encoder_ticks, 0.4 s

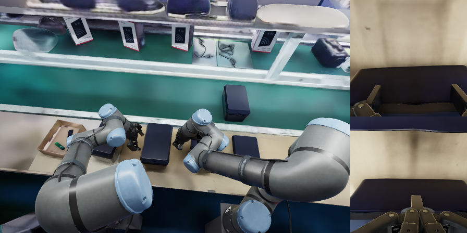R joints -37 -93 -133 -26 102 145, 340 34 99, 0 38 -93, -100 0 0, 0. L joints -64 -76 -141 -62 70 -63, 337 222 83, 1 -37 -93, 100 1 0, 88. Camera -117 6 1022, 57 4 -82, 9 -100 2
1632,986,539,1752,3214,3694,0,1323,1180,441,1337,2850,1329,88

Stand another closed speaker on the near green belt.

1635,941,528,1807,3215,3702,0,1314,1140,414,1409,2848,1314,88
